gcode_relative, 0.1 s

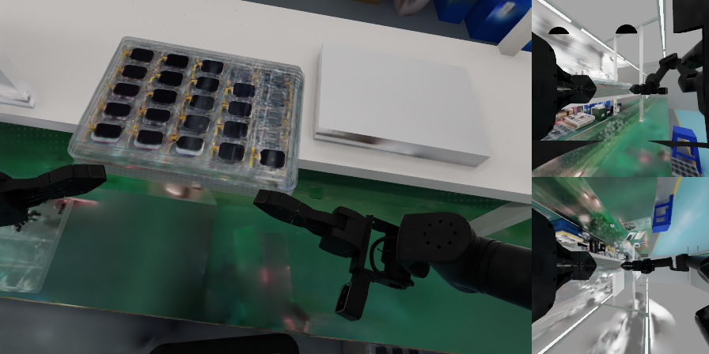R 359 -75 425, 45 89 0, 0 0 100, 0. L 410 205 425, 31 -95 0, 0 0 -100, 0. Camera 149 -9 912, 46 -13 -88, -7 -99 11

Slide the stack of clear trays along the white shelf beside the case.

T1 G91 G1 X6.0 Y-0.7 Z0.2 A0.0 B0.0 C-0.8 S0.0
T2 G91 G1 X5.9 Y-1.2 Z-0.2 A0.0 B0.0 C0.7 S0.0
